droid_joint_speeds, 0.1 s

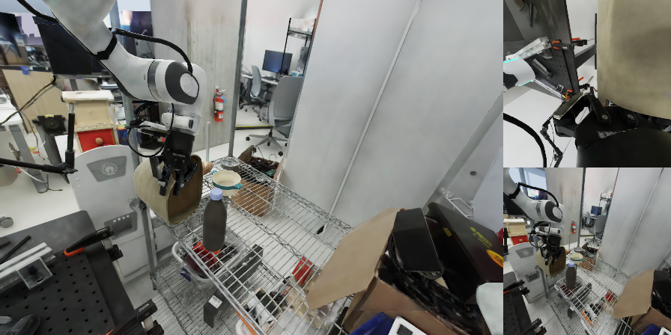R joints 0 28 17 -106 -19 103 113, 501 81 186, -40 -31 -86, 91 -2 -42, 36. Camera 310 -390 559, 64 60 -49, 73 -67 13

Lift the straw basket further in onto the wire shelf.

[0.02, 0.02, 0.00, -0.02, 0.00, 0.04, 0.04, 0.60]
